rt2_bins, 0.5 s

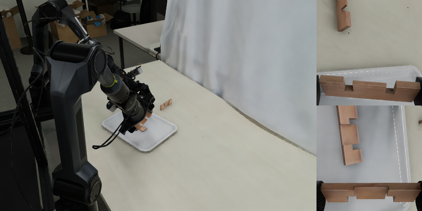R 283 -25 88, 45 43 -78, 80 18 57, 74. L 359 97 79, 60 -36 -72, 19 -80 56, 74. Camera -21 -738 656, 39 74 -55, 89 -46 0

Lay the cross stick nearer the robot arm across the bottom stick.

0 128 128 128 128 128 128 169 106 114 124 102 177 175 170
